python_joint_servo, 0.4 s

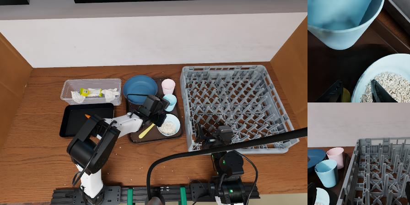R joints 5 1 2 -5 -2 3, 243 -232 200, 99 9 -8, 9 -99 -7, 91. L joints -36 112 60 1 12 -3, 361 -51 54, 38 -52 -76, -65 -73 18, 29. Camera -13 2 849, 50 -1 -87, -3 -100 -1
right.servo_j([0.093, 0.010, 0.032, -0.094, -0.033, 0.061])
right.gripper.move(0.091)
left.servo_j([-0.629, 1.949, 1.039, 0.012, 0.217, -0.046])
left.gripper.move(0.029)

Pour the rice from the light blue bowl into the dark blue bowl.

left.servo_j([-0.625, 1.948, 1.007, 0.010, 0.200, -0.069])
left.gripper.move(0.028)
